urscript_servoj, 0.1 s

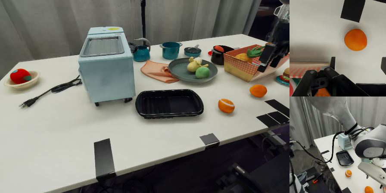R joints -12 4 -18 -141 4 145 -37, 410 -243 118, -1 1 -100, -6 100 1, 78. Camera 147 387 388, 73 -30 -62, -41 -91 -3
servoj([-0.2114, 0.0739, -0.3216, -2.4643, 0.0760, 2.5353, -0.6507])
rq_move(31)

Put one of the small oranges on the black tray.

servoj([-0.2012, 0.0410, -0.3251, -2.5271, 0.0435, 2.5827, -0.5825])
rq_move(18)
